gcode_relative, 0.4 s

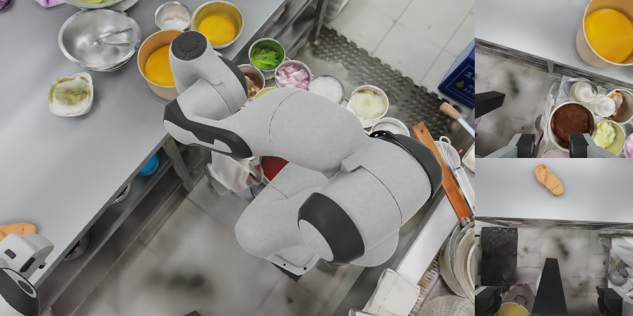R -326 -233 357, 0 1 -100, -4 100 1, 78. L -325 319 294, -3 0 -100, -29 96 1, 26. Camera 31 27 1306, -18 23 -96, 78 62 0

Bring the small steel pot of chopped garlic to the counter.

T2 G91 G1 X15.9 Y41.0 Z-38.8 A-0.3 B-0.4 C7.3 S26.6
